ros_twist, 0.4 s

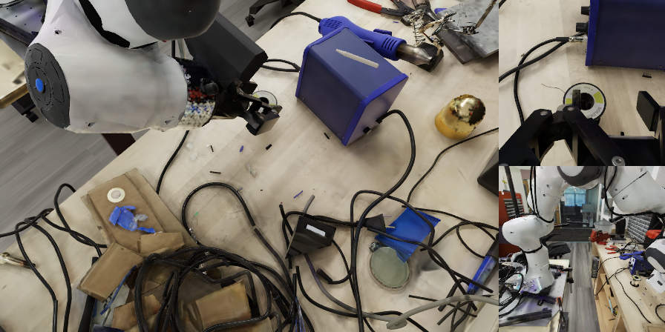R 607 -26 102, 12 74 -66, 99 -15 0, 59. Camera 824 -305 555, -30 33 -89, 75 66 0

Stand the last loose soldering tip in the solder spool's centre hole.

twist: {linear: {x: 0.019, y: -0.015, z: 0.007}, angular: {x: -0.65, y: 0.11, z: 0.01}}
gripper: {position: 0.060}
